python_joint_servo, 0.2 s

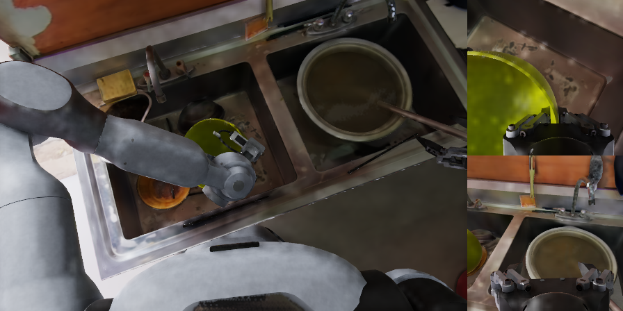R joints -132 48 109 122 50 -34 -55, 300 -444 227, 73 32 -60, 41 -91 1, 90. L joints 155 75 -86 -115 -131 16 -58, 310 -52 -49, 23 -16 -96, -70 -71 -5, 11. Camera 117 0 814, 27 -3 -96, -11 -99 0
right.servo_j([-2.308, 0.845, 1.894, 2.125, 0.878, -0.599, -0.957])
right.gripper.move(0.090)
left.servo_j([2.708, 1.315, -1.506, -2.003, -2.284, 0.272, -1.014])
left.gripper.move(0.011)

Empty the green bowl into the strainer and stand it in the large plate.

right.servo_j([-2.385, 0.780, 1.903, 2.098, 0.833, -0.514, -0.995])
right.gripper.move(0.081)
left.servo_j([2.709, 1.315, -1.507, -2.005, -2.284, 0.271, -1.016])
left.gripper.move(0.036)
